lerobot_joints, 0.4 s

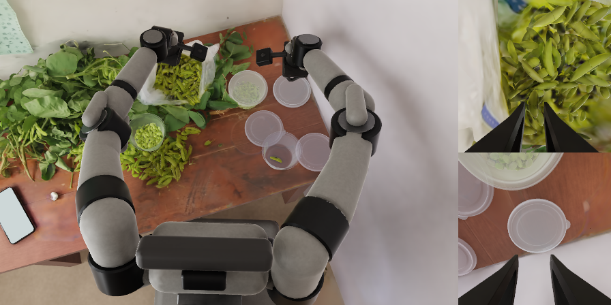R joints -70 24 -81 -54 8 19 -61, 547 -204 123, 1 -1 -100, 100 -1 1, 33. L joints -51 12 -44 -48 -37 9 -71, 599 150 87, 7 0 -100, -98 18 -7, 20. Camera -27 -28 1186, 29 0 -96, 3 -100 1
{"right_j1.pos": -70.3, "right_j2.pos": 24.1, "right_j3.pos": -80.7, "right_j4.pos": -54.0, "right_j5.pos": 8.3, "right_j6.pos": 19.1, "right_j7.pos": -61.3, "right_grip.pos": 37, "left_j1.pos": -50.9, "left_j2.pos": 12.0, "left_j3.pos": -44.2, "left_j4.pos": -48.2, "left_j5.pos": -36.5, "left_j6.pos": 8.7, "left_j7.pos": -71.1, "left_grip.pos": 22}

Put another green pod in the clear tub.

{"right_j1.pos": -70.3, "right_j2.pos": 24.1, "right_j3.pos": -80.7, "right_j4.pos": -54.0, "right_j5.pos": 8.3, "right_j6.pos": 19.1, "right_j7.pos": -61.3, "right_grip.pos": 38, "left_j1.pos": -50.3, "left_j2.pos": 10.7, "left_j3.pos": -42.4, "left_j4.pos": -46.0, "left_j5.pos": -38.2, "left_j6.pos": 7.4, "left_j7.pos": -70.5, "left_grip.pos": 11}
